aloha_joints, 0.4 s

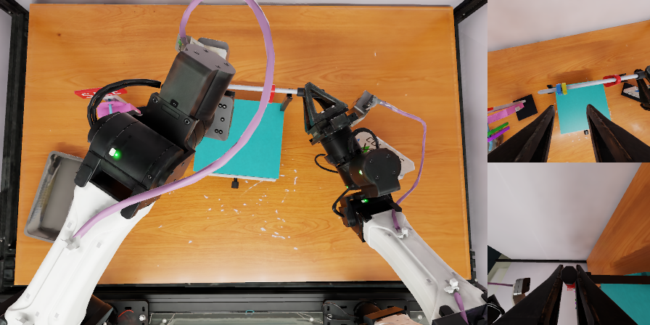R joints 15 103 47 55 -14 90, 473 -133 211, 87 49 -2, -2 0 -100, 15. L joints -34 124 137 -72 -9 -19, 448 44 260, 52 -16 -84, -22 -97 5, 43. Camera 298 -3 755, 8 -2 -100, 0 -100 2
[-0.597, 2.161, 2.393, -1.250, -0.157, -0.323, 0.49, 0.265, 1.793, 0.812, 0.959, -0.239, 1.574, 0.17]

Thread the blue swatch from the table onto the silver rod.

[-0.597, 2.161, 2.394, -1.250, -0.157, -0.323, 0.50, 0.265, 1.797, 0.810, 0.981, -0.236, 1.571, 0.00]
